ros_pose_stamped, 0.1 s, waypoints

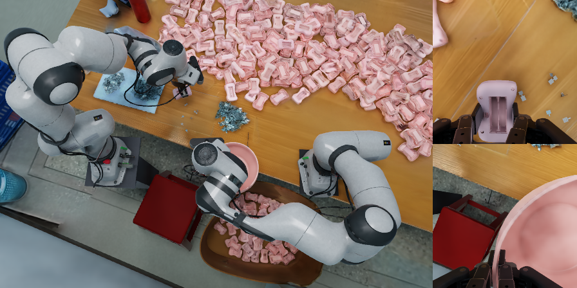R -78 18 153, 3 0 -100, 9 -100 0, 9. L 289 164 68, -2 2 -100, -92 -40 1, 42. Camera -248 -21 1293, 24 1 -97, 5 -100 0
right_pose: {position: {x: -0.0784, y: 0.0179, z: 0.1529}, orientation: {x: -0.999, y: -0.044, z: -0.016, w: 0.000}}
right_gripper: {position: 0.0085}
left_pose: {position: {x: 0.2893, y: 0.1638, z: 0.0682}, orientation: {x: -0.836, y: 0.548, z: 0.013, w: 0.002}}
left_gripper: {position: 0.0424}

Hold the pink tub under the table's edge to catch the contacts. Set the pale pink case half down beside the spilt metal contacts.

right_pose: {position: {x: -0.1044, y: 0.0424, z: 0.1498}, orientation: {x: -0.994, y: -0.106, z: -0.009, w: 0.004}}
right_gripper: {position: 0.0001}
left_pose: {position: {x: 0.3026, y: 0.1618, z: 0.0728}, orientation: {x: -0.824, y: 0.567, z: 0.001, w: 0.000}}
left_gripper: {position: 0.0023}
